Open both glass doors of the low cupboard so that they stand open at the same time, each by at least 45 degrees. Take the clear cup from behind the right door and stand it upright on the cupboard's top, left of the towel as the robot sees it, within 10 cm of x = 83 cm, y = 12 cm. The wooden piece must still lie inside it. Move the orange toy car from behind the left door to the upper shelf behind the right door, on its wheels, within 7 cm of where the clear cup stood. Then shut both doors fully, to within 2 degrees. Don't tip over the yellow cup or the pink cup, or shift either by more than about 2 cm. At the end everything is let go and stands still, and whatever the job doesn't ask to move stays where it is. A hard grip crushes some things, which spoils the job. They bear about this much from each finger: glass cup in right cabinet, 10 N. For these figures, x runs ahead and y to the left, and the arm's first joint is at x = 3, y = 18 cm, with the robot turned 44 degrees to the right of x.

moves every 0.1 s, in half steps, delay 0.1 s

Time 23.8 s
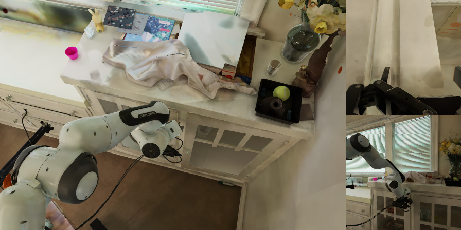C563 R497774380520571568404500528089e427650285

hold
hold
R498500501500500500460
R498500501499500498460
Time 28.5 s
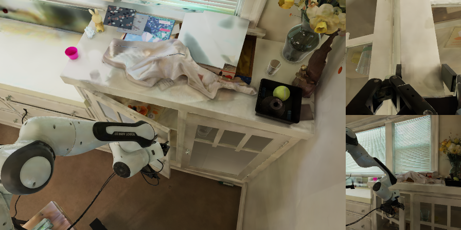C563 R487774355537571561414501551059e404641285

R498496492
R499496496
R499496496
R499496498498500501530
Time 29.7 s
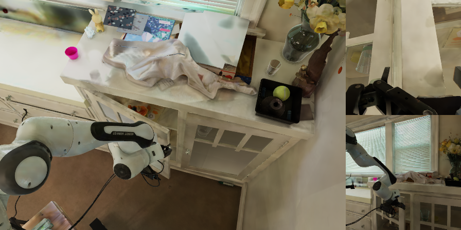C563 R487773354536571561413501550089e403640285

R498504501
hold
hold
R504500501
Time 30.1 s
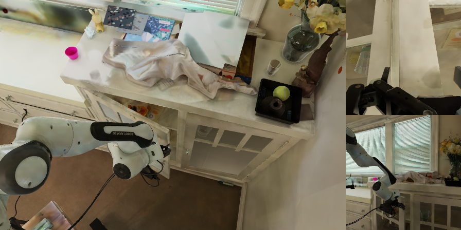C563 R486774354535571561413500550089e403640285

R502492487496488501500
R497484472494476502500
R500474462490460503500
R501464458489452506500
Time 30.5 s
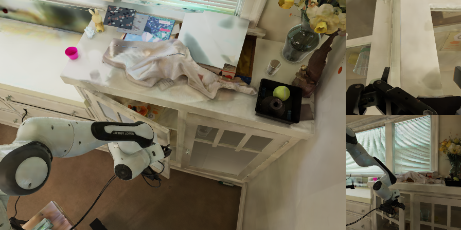C563 R486774352532573561411502545089e404638284

R511458463490448507500
R516458470490448507500
R518460477488446508500e550460472
R519466481487446506500
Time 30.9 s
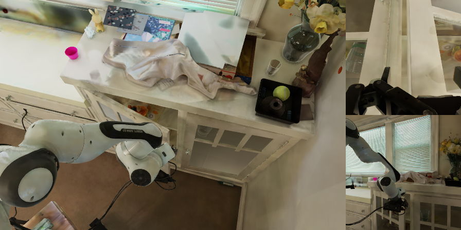C563 R489769347515577562402502521089e412632280

R520470485485446505500
R525474486484448503500
R530476495484448501500
R534476502483448499500
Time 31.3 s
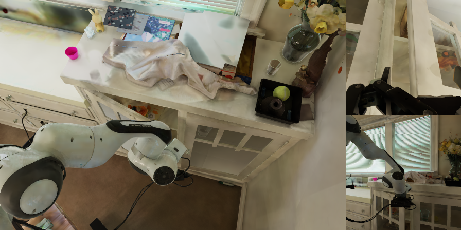C563 R493764345497581559400501494089e418628277

R537478511482446497500
R539482517480446496500
R529488524479450494500
R520496529477452493500
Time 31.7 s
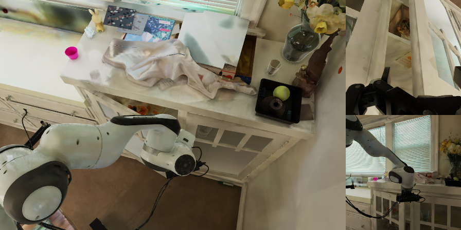C563 R497757346483584552405501468089e422628276

R487508531475466493500
R458516532475480493500
R437520512477490493500e454502513
R424520491478496490500e442484502
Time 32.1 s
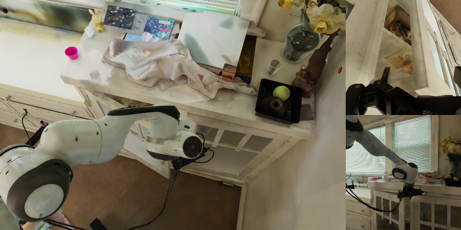C563 R494754351477587543412500453089e422630277

R424516466480500490500
R422508445482502491500
R419498429482506491500
R414492420481508493500
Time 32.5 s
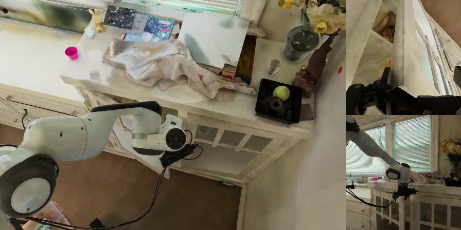C563 R485757350482591537412501453089e414627277

R415492433482506497500
R406490436482506497500
R406490436482506495500
R421488437481508493500
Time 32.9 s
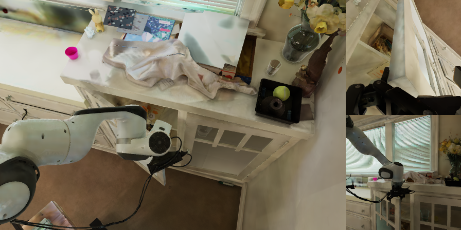C563 R474757341485594531410500456089e407621273

R422488435480510492500
R424488434480512490500
R434486439482512491500e465454450
R429486441482512491500e466454448
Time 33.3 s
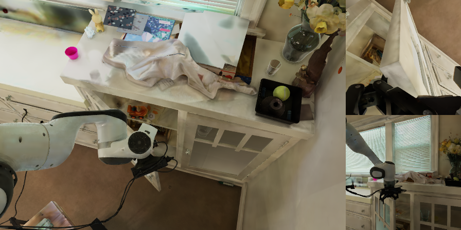C563 R463757333489597523408499460089e400616268

R423484443482512491500
R431484449485512492500
R426484452485512492500
R422484453483512493500
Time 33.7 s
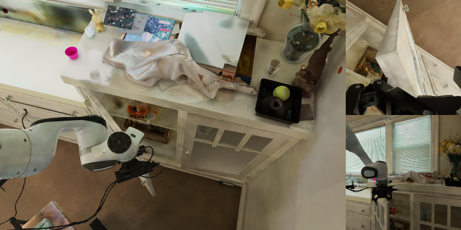C563 R451757326493599515406499465089e394611262

R433484461485512492500
R429484462487512492500
R428484460486514490500
R436484464489512491500
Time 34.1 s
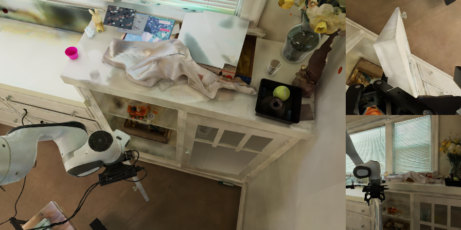C563 R439757319495600507405497470089e388608257

R432482465489514491500e477474448
R429482468489514491500e479474448
R437482474491514492500
R431482476492514494500
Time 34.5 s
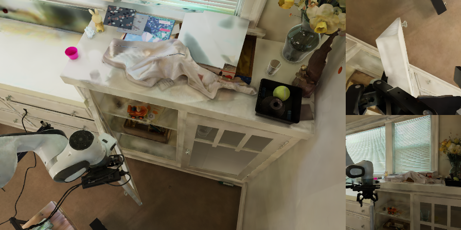C563 R428757312498600499403498476089e382606251

R428482477492514494500
R433484481492514494500
R426484484492514494500
R427484488492514496500
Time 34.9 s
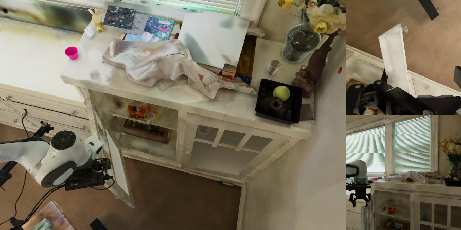C563 R416756308500600494402499481089e378604245

R434484492492512496500e481492466
R456484499494510496500
R466484505494510496500
R473484507495510497500
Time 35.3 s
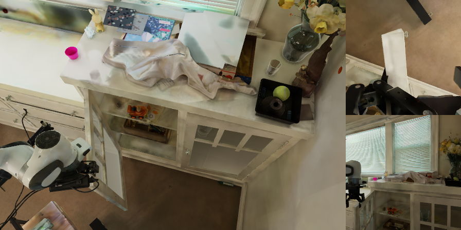C563 R405756304500599489401499486089e374603241

R475484508497508497500
R478484511497508497500
R479484513497506497500
R483484514499506496500
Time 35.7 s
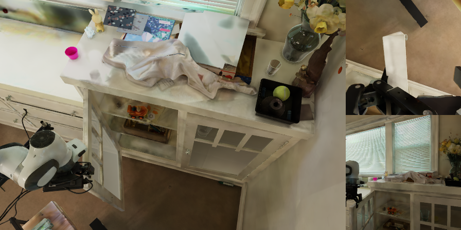C563 R401756303499599487401498489089e373603240

R487482517498506494500
R487482519498506494500
R487482519498506494500
R490484520498504494500
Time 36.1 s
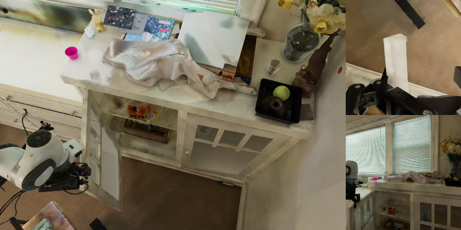C563 R398756302499599485401498490089e372603239

R497484522500504494500
R503484522500504494500e497500497
R505484523500502494500e497500497
R507484523501502496500
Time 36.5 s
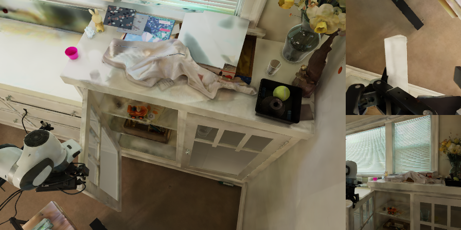C563 R396756301499599484400498491089e372603238

R505484523
R505486522
R503490516
R502494508
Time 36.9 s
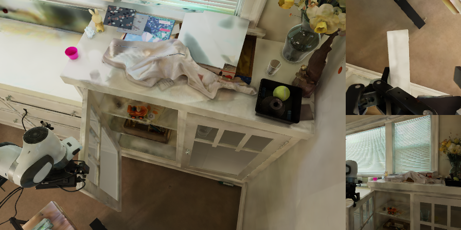C563 R397755304500599485400499492089e372603238

hold
hold
R499502496
R501502496
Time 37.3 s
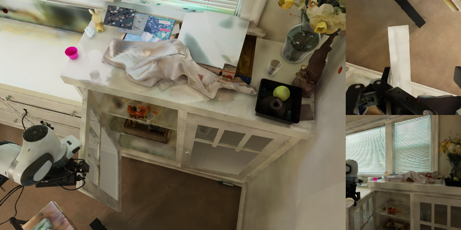C563 R397754305500599485400499492089e372603238

R501502497
R503502497
R503502497
R503502497
R503502497
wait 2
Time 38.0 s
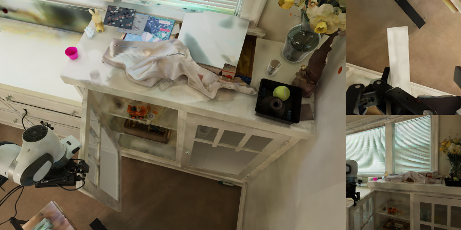C563 R397754304501599485400499492089e372603238

hold
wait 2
R501478504
R503456503
R507420515497502499500
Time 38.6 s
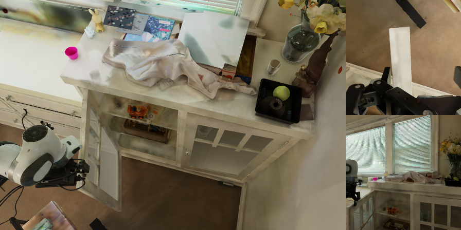C563 R398753305502599485400500492089e373602237

R503394524
R508414550502506506500
R513444574509508508500
R522472588511508507500
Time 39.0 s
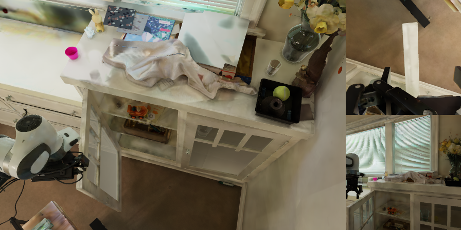C563 R401741309504599485400503493089e374600231

R519486572508508506500
R520490582508506506500e536504547
R520492590512504505500e531508551
R525492603514504504500
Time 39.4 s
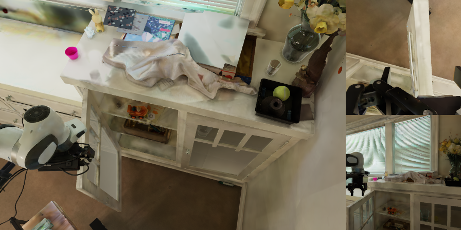C563 R406739318503599489400502497089e377600236

R517490587512504505500
R525492586514504504500
R532496588516502503500
R539502597518502503500
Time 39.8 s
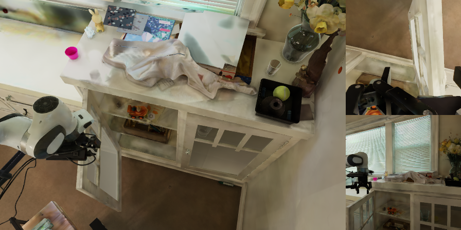C563 R411737329502600494400502500089e379602242

R534504579513502502500
R547510573515502501500
R555516568517502501500
R567520571519502500500
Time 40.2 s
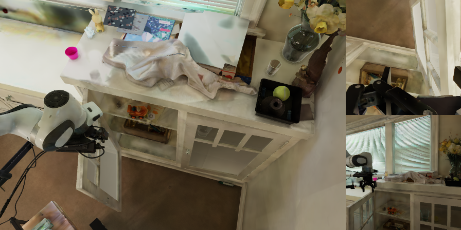C563 R418737338501600501400501503089e380604247

R554518556515500500500
R561522548516500499500e524520543
R566524542519500500500e532516540
R577528538521500502500
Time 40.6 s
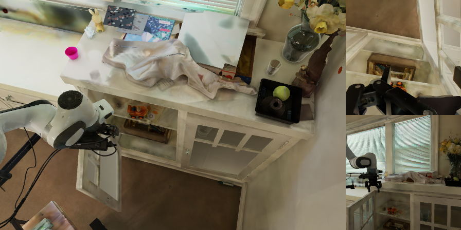C563 R428739344502600508400502505089e382607253

R562524530518500503500
R569524524517500501500
R571524524519500500500
R579528523521500500500
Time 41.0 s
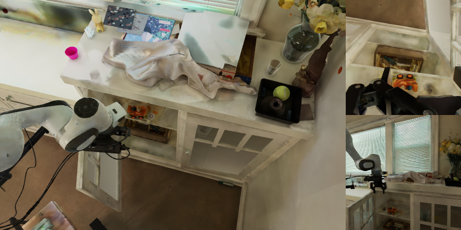C563 R439741346502599516400501507089e388608257

R565526519516500499500
R571528517516500499500
R574528521518500498500
R583530522520500498500
